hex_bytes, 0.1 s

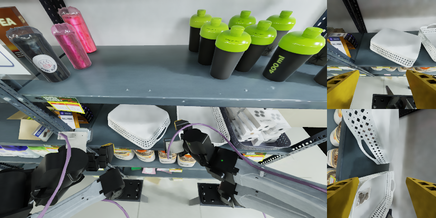R 54 495 268, -42 49 76, -7 -86 51, 93. L -257 405 176, 0 56 83, 100 4 -3, 93. Camera 625, -2 76 65, 100 2 0

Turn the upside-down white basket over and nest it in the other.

87C76485E7F282D75E000800800800800800800000
